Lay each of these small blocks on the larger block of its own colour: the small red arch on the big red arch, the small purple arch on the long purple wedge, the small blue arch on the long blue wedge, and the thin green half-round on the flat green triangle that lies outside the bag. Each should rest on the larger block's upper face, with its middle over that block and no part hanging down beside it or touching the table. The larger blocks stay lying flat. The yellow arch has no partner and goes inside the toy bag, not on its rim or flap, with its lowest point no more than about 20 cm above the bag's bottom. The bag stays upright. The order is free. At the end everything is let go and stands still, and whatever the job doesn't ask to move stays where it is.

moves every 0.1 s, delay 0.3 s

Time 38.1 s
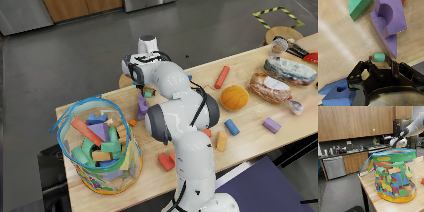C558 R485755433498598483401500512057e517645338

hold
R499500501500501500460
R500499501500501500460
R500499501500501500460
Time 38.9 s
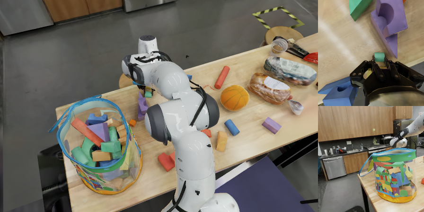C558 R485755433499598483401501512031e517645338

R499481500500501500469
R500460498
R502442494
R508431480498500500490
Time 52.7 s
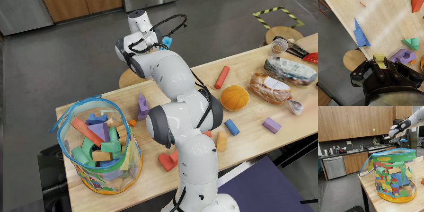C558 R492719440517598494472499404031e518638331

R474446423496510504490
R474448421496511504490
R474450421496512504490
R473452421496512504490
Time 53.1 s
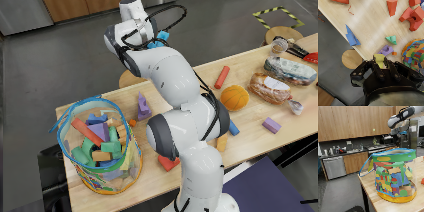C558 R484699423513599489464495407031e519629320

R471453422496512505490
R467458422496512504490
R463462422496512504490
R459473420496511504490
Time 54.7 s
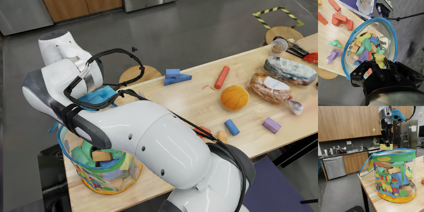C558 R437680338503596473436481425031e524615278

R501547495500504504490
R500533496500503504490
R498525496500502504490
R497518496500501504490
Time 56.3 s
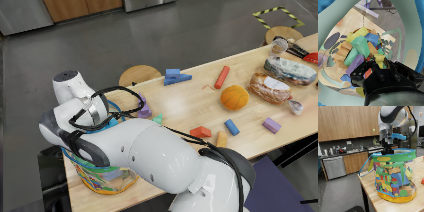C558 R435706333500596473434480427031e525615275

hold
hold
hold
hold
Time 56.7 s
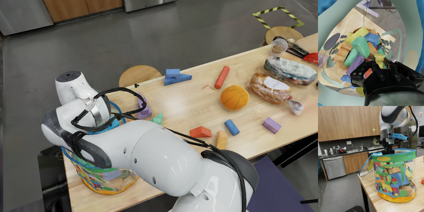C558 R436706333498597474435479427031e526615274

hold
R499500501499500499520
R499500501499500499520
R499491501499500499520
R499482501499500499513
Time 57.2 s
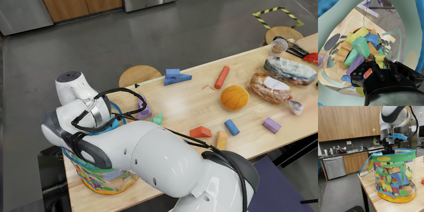C558 R436706333498597474435479427031e526615274

R499460501
R500441500
R501424499
R502416499
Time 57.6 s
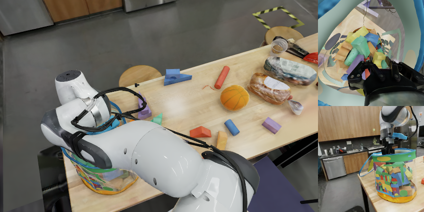C558 R436703334498597474435479427051e526615274

R502420499
R502426499500502498500
R502445500499503497500
R502460501499503496500
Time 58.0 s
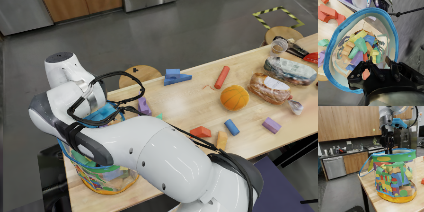C558 R435681333497596474437478426051e527615273

R501477502499503496500
R501489503499502496500
R501496504499502496500
R501498503498502496500
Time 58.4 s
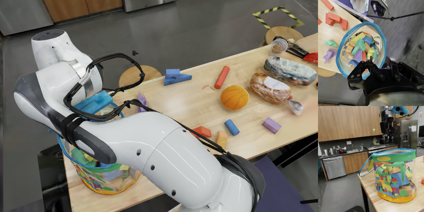C558 R436667332496597475437478426051e528615272

R502498503499502496500
R502497503499502496500
R502497503499502496500
R501498503500501497500
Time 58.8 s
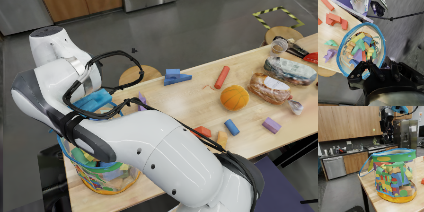C558 R435666333496596474436477426051e527615273

R500499502
hold
hold
hold
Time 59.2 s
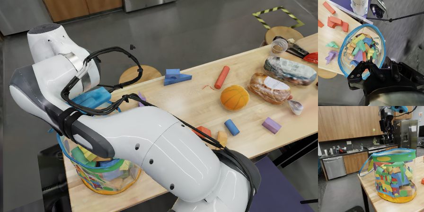C558 R436666334498596473435478427051e526615275

hold
hold
hold
hold
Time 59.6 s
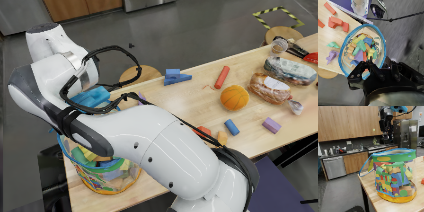C558 R436666334499596473435479427051e526615276

hold
hold
hold
hold
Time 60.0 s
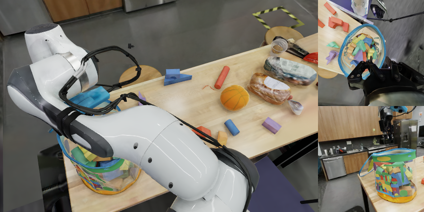C558 R435666333499596473435479427051e526615276

hold
hold
hold
hold
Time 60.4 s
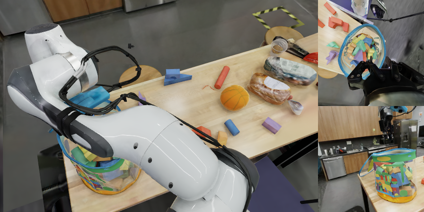C558 R435666333499596473435479427051e526615276

hold
hold
hold
hold
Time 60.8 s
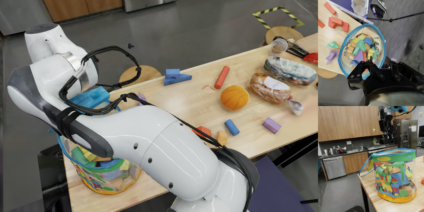C558 R435665333499596473435479427051e526615276

done
